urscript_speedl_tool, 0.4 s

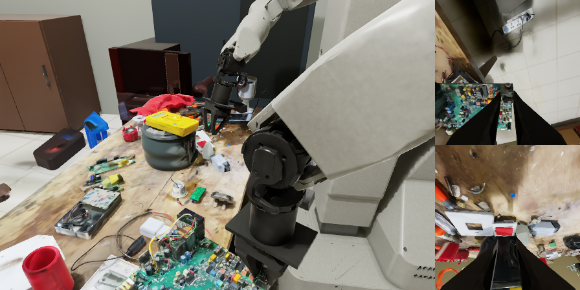R -20 386 782, -28 93 -24, 53 -6 -85, 33. L 70 363 260, 0 100 -1, 80 -1 -60, 22. Camera 451, 0 49 87, 100 0 0

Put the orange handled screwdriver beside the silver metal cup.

speedl(in_tool([0.085, -0.101, -0.007, -0.04, 0.04, -0.30]), a=5) # right
rq_move(163) # right
speedl(in_tool([0.000, 0.000, 0.000, 0.00, 0.00, 0.00]), a=5) # left
rq_move(255) # left
